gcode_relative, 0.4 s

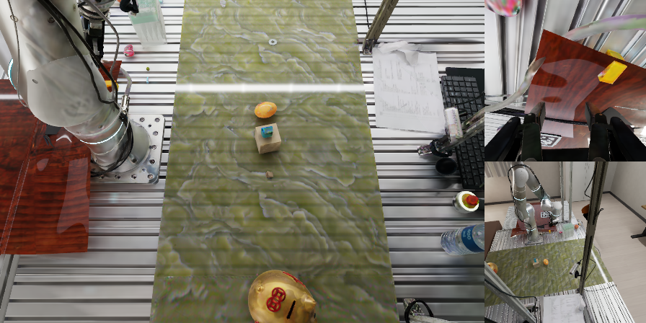R -114 255 64, -41 -15 -90, 34 -94 0, 48. Camera 355 -355 830, -1 36 -93, 100 1 0

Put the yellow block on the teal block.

G91 G1 X8.3 Y-8.5 Z1.2 A-0.4 B0.7 C-0.8 S47.8
